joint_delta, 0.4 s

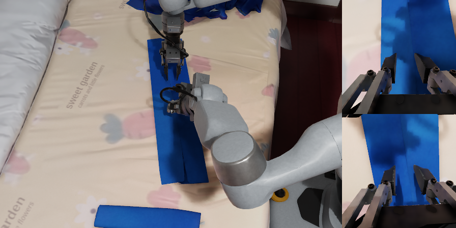R joints 15 72 -72 33 18 12 -71, 620 -150 42, -9 25 -96, 93 37 1, 33. L joints -6 -59 75 -88 -53 28 -7, 563 -9 31, 48 -41 -77, -86 -40 -33, 34. Camera 275 777 1005, 23 -60 -76, -93 -36 0

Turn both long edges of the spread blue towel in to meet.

R504412536562547399540501 L479497508511472487530512
